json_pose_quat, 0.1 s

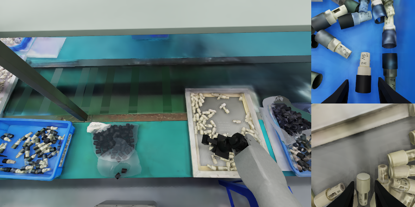R 515 -551 35, 7 20 -98, 94 -33 0, 27. L 464 552 37, -4 -57 -82, -100 7 0, 39. Camera 398 -261 806, 45 1 -89, -1 -100 -2
{"right": {"position": [0.515, -0.551, 0.035], "rotation": [0.061, -0.811, -0.575, -0.085], "gripper": 0.027}, "left": {"position": [0.464, 0.552, 0.037], "rotation": [0.220, 0.650, -0.697, 0.207], "gripper": 0.039}}

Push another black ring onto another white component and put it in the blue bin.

{"right": {"position": [0.514, -0.550, 0.032], "rotation": [0.063, -0.811, -0.575, -0.083], "gripper": 0.028}, "left": {"position": [0.463, 0.551, 0.067], "rotation": [0.221, 0.651, -0.696, 0.207]}}
